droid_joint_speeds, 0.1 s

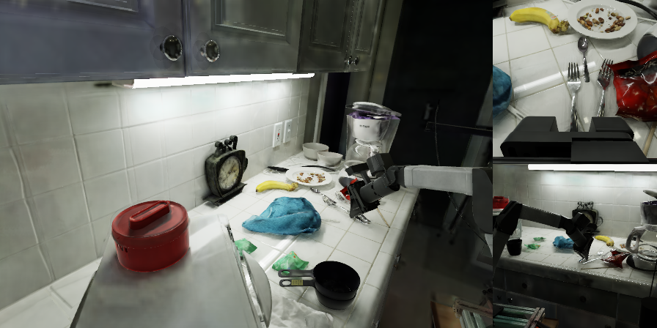R joints -41 117 98 -28 -11 -11, 413 -326 13, 63 -29 -72, -43 -90 -1, 13. Camera 271 577 507, 51 -78 -36, -83 -56 3

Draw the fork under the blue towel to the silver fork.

[0.01, -0.01, -0.01, 0.01, 0.01, 0.01, 0.58]
